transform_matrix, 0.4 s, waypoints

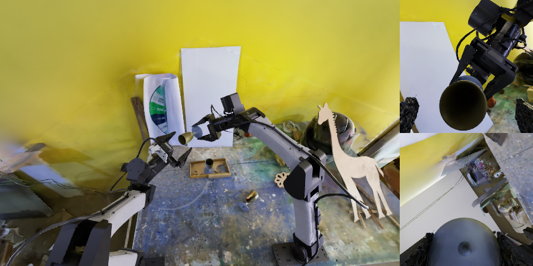R 425 48 300, 14 88 -46, -57 -31 -76, 59. L 356 115 323, 61 -76 24, -71 -66 -26, 93. Camera -59 71 810, 68 -5 -73, -9 -100 -2
right matrix: 0.810 -0.570 0.142 0.425 -0.371 -0.308 0.876 0.048 -0.455 -0.762 -0.461 0.300; gripper: 0.059
left matrix: -0.356 -0.709 0.608 0.356 0.015 -0.655 -0.755 0.115 0.934 -0.260 0.244 0.323; gripper: 0.093

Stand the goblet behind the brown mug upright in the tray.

right matrix: 0.812 -0.565 0.148 0.426 -0.378 -0.315 0.871 0.047 -0.445 -0.763 -0.469 0.299; gripper: 0.053
left matrix: -0.345 -0.697 0.629 0.371 0.005 -0.672 -0.741 0.107 0.939 -0.252 0.236 0.323; gripper: 0.094
